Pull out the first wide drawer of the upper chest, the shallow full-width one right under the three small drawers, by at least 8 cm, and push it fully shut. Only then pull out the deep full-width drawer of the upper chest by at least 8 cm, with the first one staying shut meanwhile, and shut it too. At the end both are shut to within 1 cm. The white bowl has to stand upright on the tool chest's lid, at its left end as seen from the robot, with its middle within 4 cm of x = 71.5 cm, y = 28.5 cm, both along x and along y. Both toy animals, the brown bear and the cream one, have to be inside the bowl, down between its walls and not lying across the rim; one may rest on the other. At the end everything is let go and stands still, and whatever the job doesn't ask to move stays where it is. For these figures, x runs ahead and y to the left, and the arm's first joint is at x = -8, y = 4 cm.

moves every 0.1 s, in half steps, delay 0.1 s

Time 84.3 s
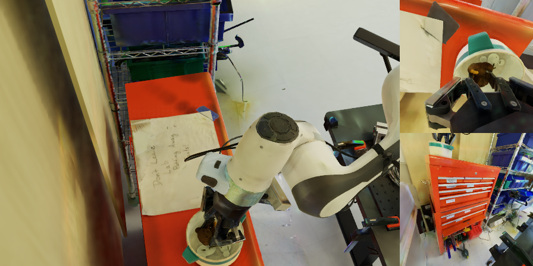C554 R505735349469594486540499408037e637662402

R504500502
R504500502
R504500502
hold
R502498501502500501514
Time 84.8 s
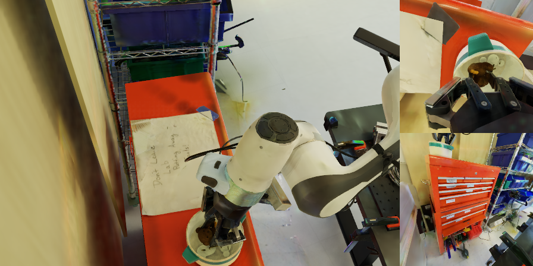C554 R505736349469594486540499408037e637662402

R502498501502500501514
R502498501502500501514
R502498501502500501508
hold
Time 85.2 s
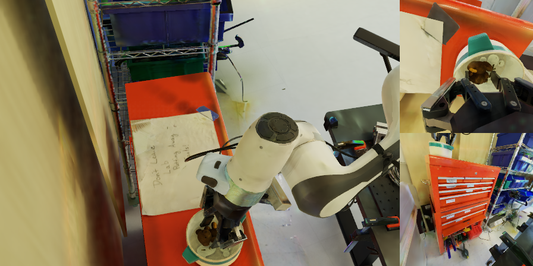C554 R505736349469594486540499408051e637662402

hold
hold
hold
R500498504
